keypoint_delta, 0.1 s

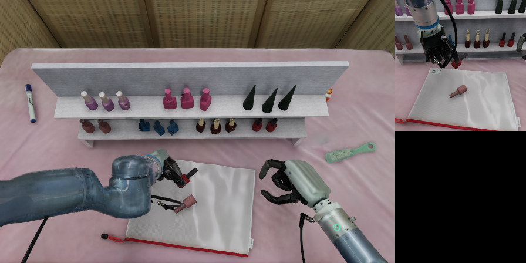R 155 690 133, -95 31 -4, -6 -5 100, 25, tips -28 94 114, -47 121 133, -43 80 86, -55 81 70, -70 83 57. L -39 734 151, 76 61 -25, -31 67 68, 25, tips 5 95 116, 22 121 139, 25 80 89, 38 82 73, 54 83 61. Camera 857, 0 93 36, 100 0 0

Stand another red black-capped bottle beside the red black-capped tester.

R491525498488465522497479513t500500500i500500500r500500500 L500499501513477484496510518t500500500
